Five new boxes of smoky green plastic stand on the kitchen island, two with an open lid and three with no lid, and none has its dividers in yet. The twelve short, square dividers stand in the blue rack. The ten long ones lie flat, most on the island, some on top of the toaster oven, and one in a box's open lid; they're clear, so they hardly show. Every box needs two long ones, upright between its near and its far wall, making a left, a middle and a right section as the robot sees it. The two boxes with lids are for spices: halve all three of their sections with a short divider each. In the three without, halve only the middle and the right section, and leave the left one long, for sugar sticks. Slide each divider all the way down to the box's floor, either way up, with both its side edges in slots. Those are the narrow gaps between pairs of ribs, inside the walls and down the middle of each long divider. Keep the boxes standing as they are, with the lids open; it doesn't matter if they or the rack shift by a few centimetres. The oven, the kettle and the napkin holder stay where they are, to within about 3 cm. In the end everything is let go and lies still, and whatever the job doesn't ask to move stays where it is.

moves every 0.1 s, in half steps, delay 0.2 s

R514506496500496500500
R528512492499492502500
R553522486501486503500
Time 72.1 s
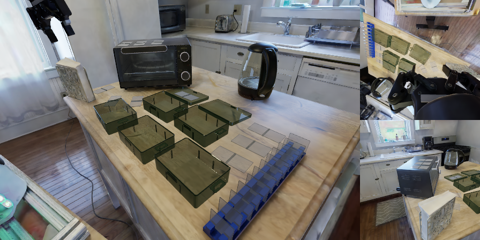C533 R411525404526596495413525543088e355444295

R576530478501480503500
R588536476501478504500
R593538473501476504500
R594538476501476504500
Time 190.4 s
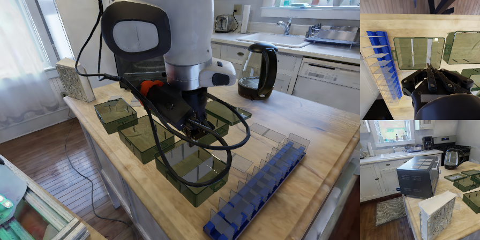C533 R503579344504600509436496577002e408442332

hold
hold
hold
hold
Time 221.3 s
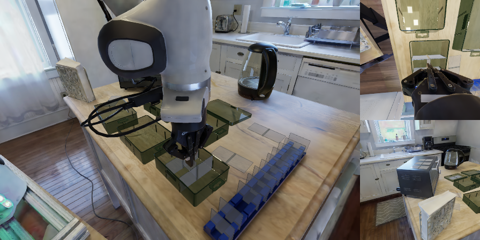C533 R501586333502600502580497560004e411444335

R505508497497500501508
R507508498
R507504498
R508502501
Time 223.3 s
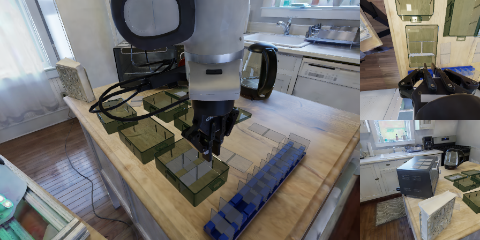C533 R515572324503600502579496561022e413444333

R553512454496496507500
R544510462498496506500
R537506470498496506500
R531504474
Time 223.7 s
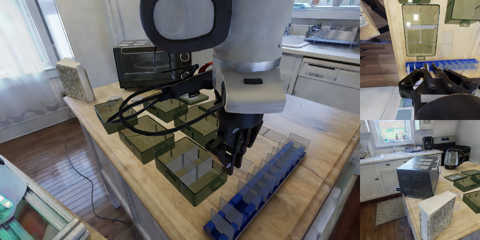C533 R523574316502600500578498562022e420449335

R526502477
R521500481
R518500483
R516498484
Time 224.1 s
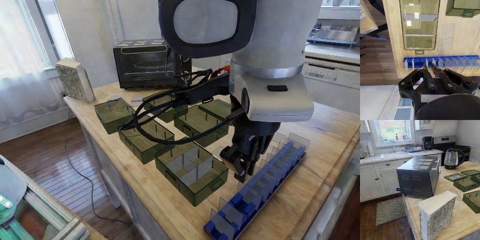C533 R528575313501600499578499563022e425452336

R514498483
R513498485
R508498488
R505498491
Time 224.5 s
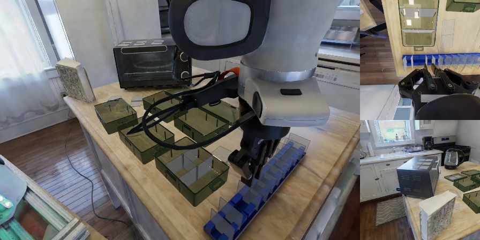C533 R530575311501600499577500563022e427454336

R500496494
R499496497
R497496497
R497494497
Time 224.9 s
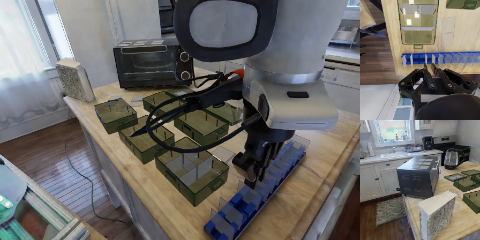C533 R531576310501600499577500563022e428454336

R497496495
R499496497
hold
hold
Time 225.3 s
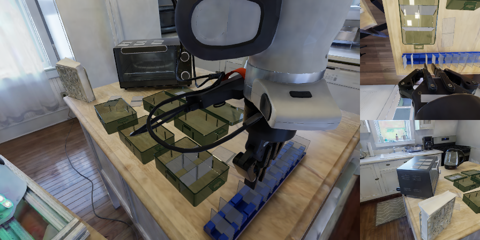C533 R531575310500600499577500563022e428454336

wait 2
R499512497500498500500
R499522496500496500500
R500534494
R502538494
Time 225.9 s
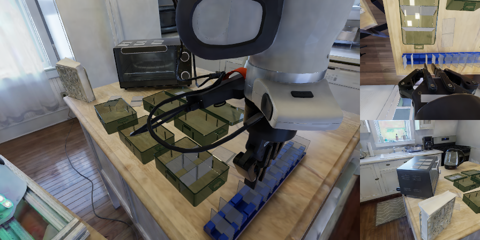C533 R531576310500600500577500564022e428455335

R504536495
R508528494
R510522495
R510520495
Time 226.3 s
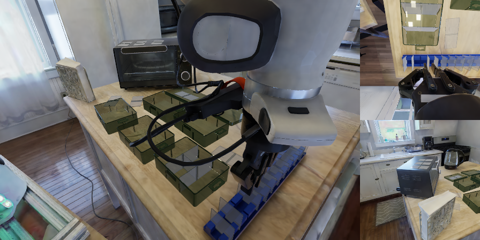C533 R530581310498600501576501565022e430456336

R510520495
R510522495
R510520495
R510516495497500495492
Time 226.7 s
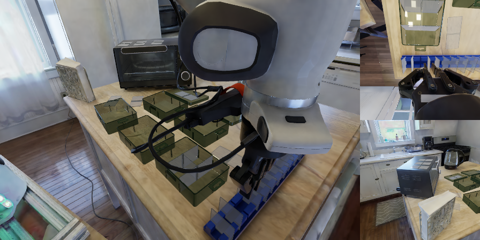C533 R530583310498600501576501565022e431458336

R510510495497500495492
R510506495497500495495
R510502495
R510502495
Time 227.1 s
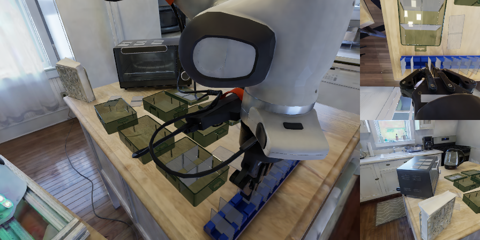C533 R530585310497600500576502565013e432458336

R508502496
R503504499
hold
hold
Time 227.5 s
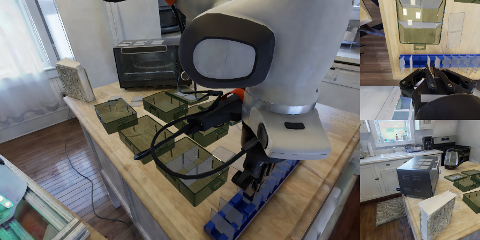C533 R531585310500600500576501565013e432459336

hold
R497498501500500500486
R497498501500500500486
R497498501500500500490
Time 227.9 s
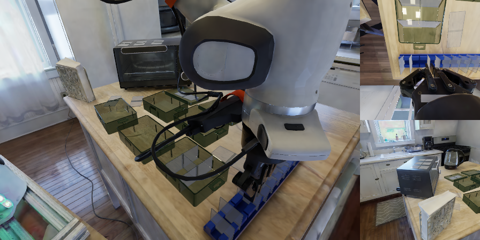C533 R531585309500600499576501565010e433459337

hold
hold
hold
hold
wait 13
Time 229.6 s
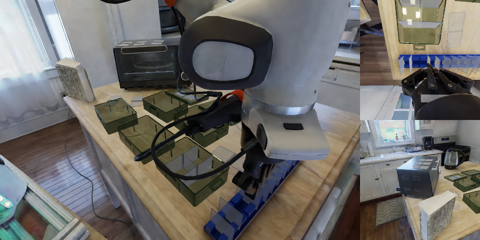C533 R531585310500600499576501565002e432458337

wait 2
R501488498
R501476498
R499442497
R497412497
R491384501
R488366505
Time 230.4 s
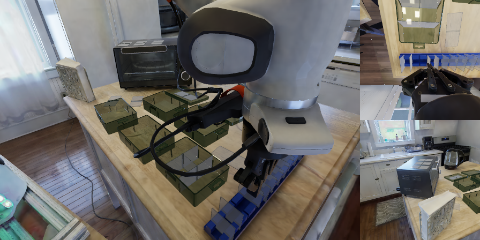C533 R532580309502600499576499565002e429456336

R470388515
R452414525498504506498
R435472534498506506498
R423516538498506506498
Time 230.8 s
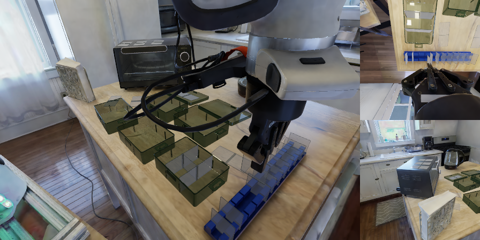C533 R530563311502600501575498566002e422450334

R424540534496506505498
R442540523495504503498
R453532516495504503498
R463522511
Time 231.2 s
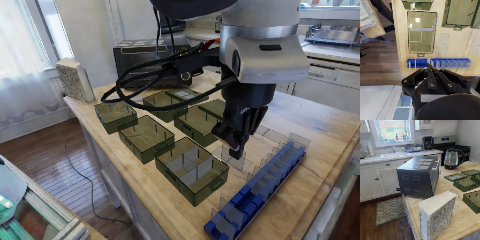C533 R520566318500600501576499565002e415446333

R470516507
R477512505
R482508505496504499498
R485506501496504499498
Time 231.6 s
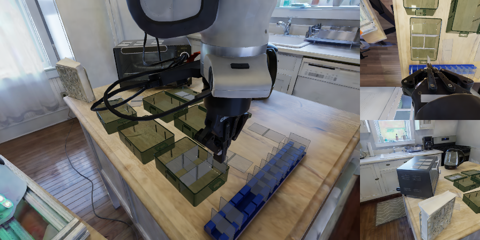C533 R515570321499600501576500565002e413445333

R487506502496504499498
R487504500496504499498
R489504501496504501498
R492502499496504501498
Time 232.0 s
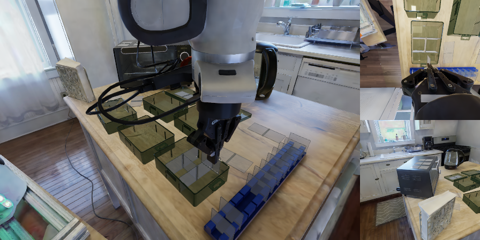C533 R512572322499600502576499565002e412444333

R497498497496504501498
R500496494494504498498
R502494492494504498498
R502494492
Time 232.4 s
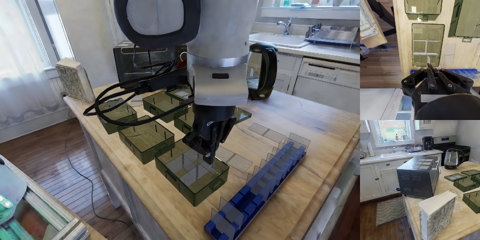C533 R511573323499600501576500565002e411444333

R504494493
R504494493
R504496493
R504496495
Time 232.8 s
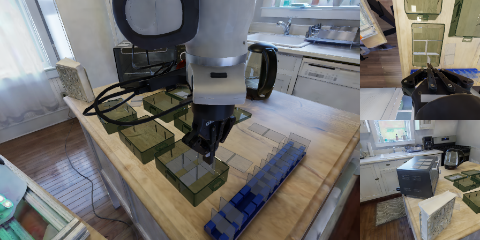C533 R511573323500600500577500564002e411444333

R503498497
hold
hold
hold
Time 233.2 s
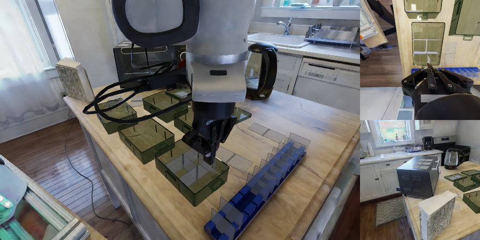C533 R511573322500600499577501563002e411444333

R500504500
R496506501500496500498
R496506501
R496506501
R496506499
R496506499
R496506499
R498504499
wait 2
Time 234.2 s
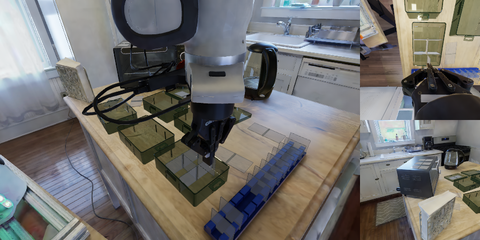C533 R510573322500600499577501564002e411444333

R502502501
R502504501
R502504501
R500504500
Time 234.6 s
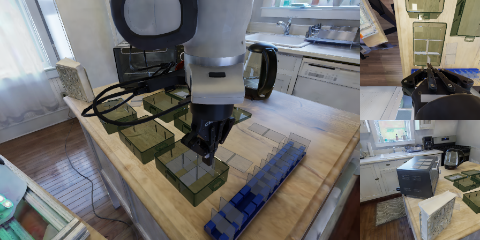C533 R510573322500600499576501565002e411444333

R502504501
R502504501
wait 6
R502504501
R502504501
hold
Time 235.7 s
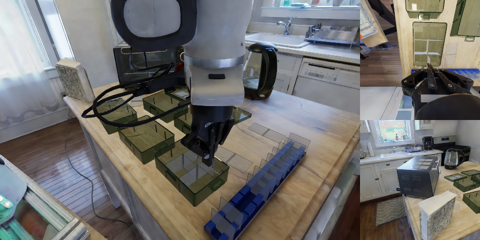C533 R510574322500600499576501565002e411444333

hold
hold
hold
hold
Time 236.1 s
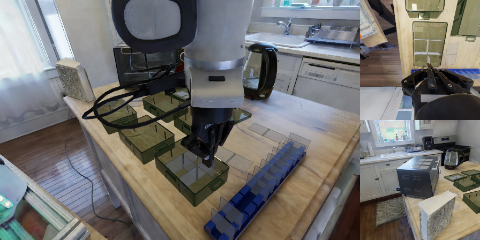C533 R510575322500600499576501565002e412444333

R502500501
R502502501
R502504501
R500506500
R501506498
R501508498
R500508500
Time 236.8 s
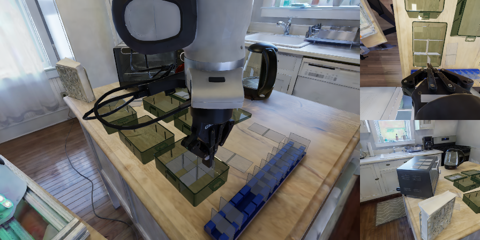C533 R510575322500600499576500565002e412444333

R500506500
R500506500
R500506500
R500504500
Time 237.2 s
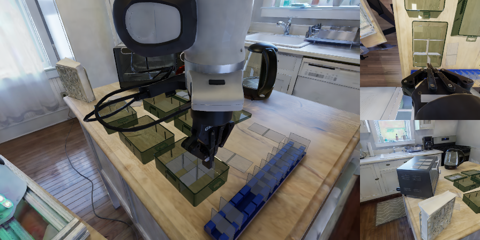C533 R511576322500600499576501565002e412444334

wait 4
R498504499
R498506499
R498508499
R498510499
R498510499
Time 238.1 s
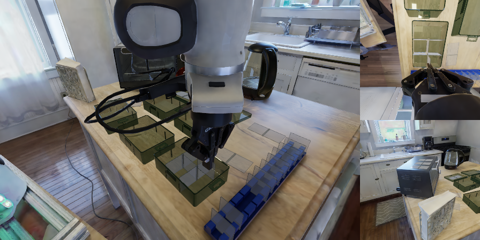C533 R511577322500600499576501565002e413445334

R498510499
R498506499
R498504499
hold
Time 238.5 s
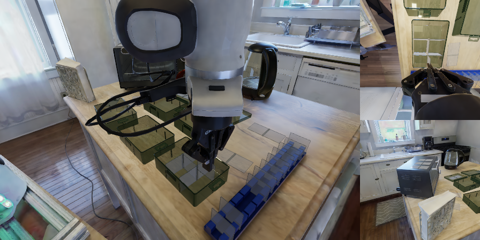C533 R511578322500600499576501565002e414445335

hold
R497502501
R497504501
R497504501
R498504499
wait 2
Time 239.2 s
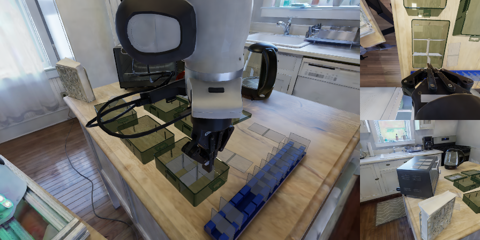C533 R511579322500600499576501565002e414445335

hold
R497504501
R497506501
R500508500
R500508500
R500508500
R500506500
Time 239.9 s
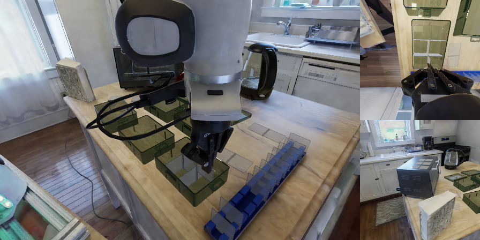C533 R510580322500600499576500565002e414446335

R500506500
R501506498
R501506498
R501508498
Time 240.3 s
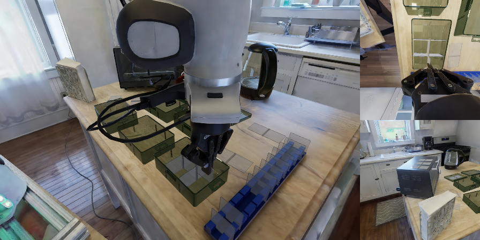C533 R510581322500600499576501565002e415446336

R500510500
R500510500
R500508500
R500508500
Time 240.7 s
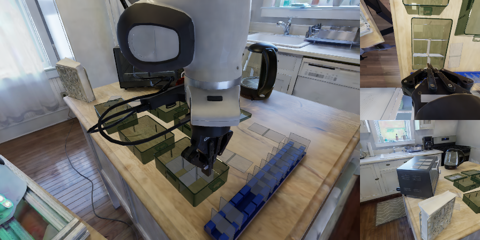C533 R510582322500600499576501565002e416446336

R500504500
hold
hold
hold
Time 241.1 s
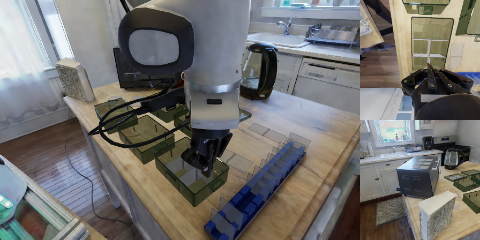C533 R510583322500600499576501565002e416447336

hold
R500504500
R500510500
R500516500
R501520498
R501520498
R503520499
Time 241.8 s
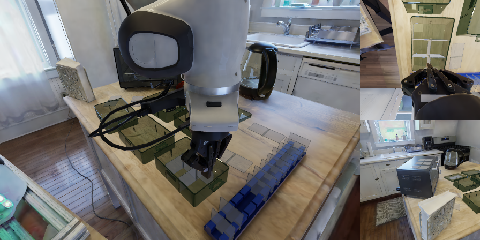C533 R510584322500600500576500565002e417447337

R502514501
R502510501
R502506501500500500520
R502502501500500500520
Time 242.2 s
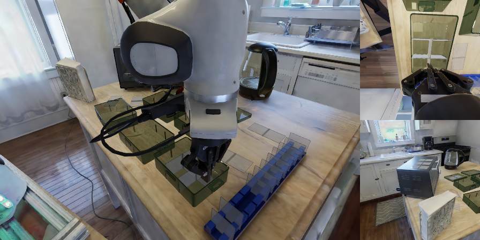C533 R510587322500600499576501565002e419448338

R503500499500500500517
R504498499500500500508
R504498501
hold
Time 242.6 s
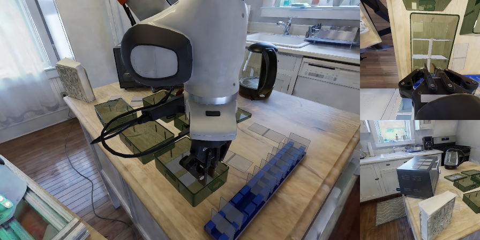C533 R510587322500600499576501565022e419449338

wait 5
R500490500
R500480500
R500452500
R498426499
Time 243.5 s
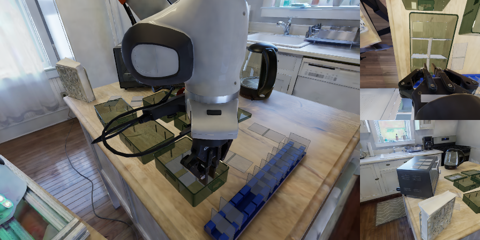C533 R511587322500600499576500565022e418448337

R507416511503500505508
R518416523506500508508
R537446535508498513518
R552478540508496515513
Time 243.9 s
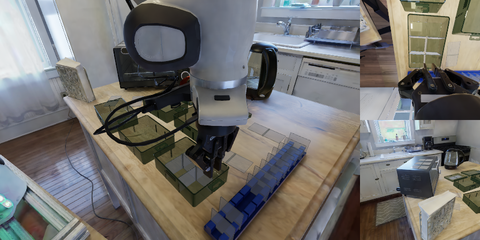C533 R514578324501600502575498566030e417447337

R557504539508496515510
R567528539508494515514
R568540537508494515513
R567542532506494514510
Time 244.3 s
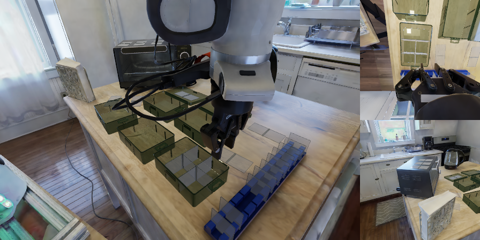C533 R522574331496600508574498567046e421450338

R555534524505496512500
R546528519503496511510
R537522516503496509510
R532518512503498509507
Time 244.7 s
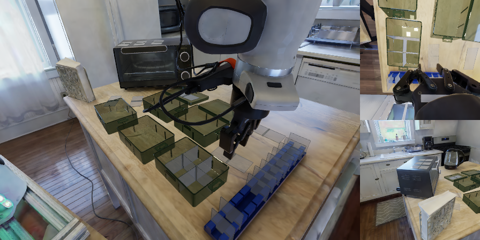C533 R530580336491599511572499569059e430458341

R524514510504498508500
R521512507502498507500
R517510506502498507500
R515508507502498507500
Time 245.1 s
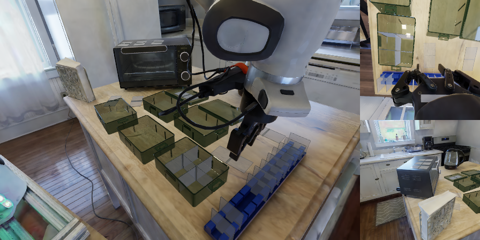C533 R534583339489599513572499570066e435463342

R515508507502498507500
R513506506502500507500
R510504503
R504500501
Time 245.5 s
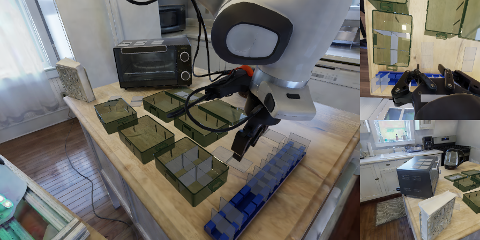C533 R536584340488598514571499570066e438466342

R501498498
hold
R498496499
R498496499
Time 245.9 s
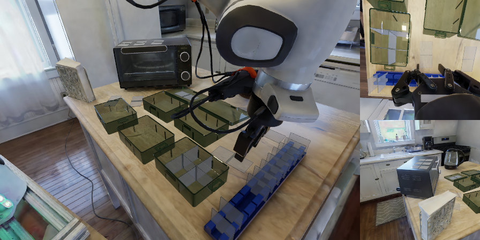C533 R537585340487598514571499571066e439467342

hold
hold
hold
hold
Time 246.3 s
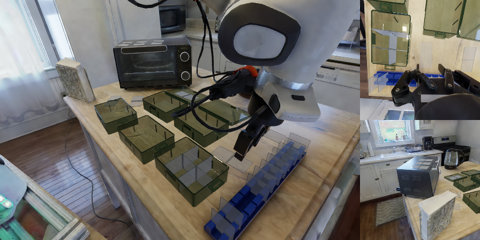C533 R537584340486598515571500571066e439467342

hold
hold
hold
hold
R498510499
